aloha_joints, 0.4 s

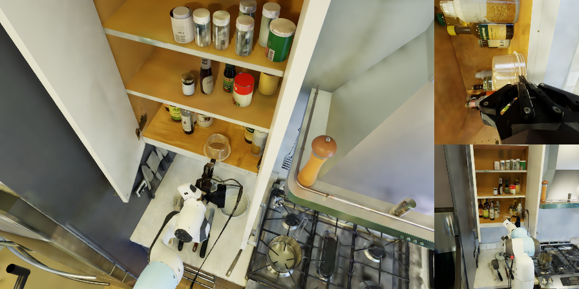R joints -11 6 7 -119 -13 210 -80, 756 1 571, 99 5 -11, -11 0 -99, 2. Camera 198 -227 1609, 52 19 -83, 35 -94 0
[-0.183, 0.108, 0.121, -2.070, -0.231, 3.667, -1.391, 0.02]

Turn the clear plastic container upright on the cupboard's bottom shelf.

[-0.217, 0.099, 0.142, -1.971, -0.294, 3.611, -1.146, 0.00]
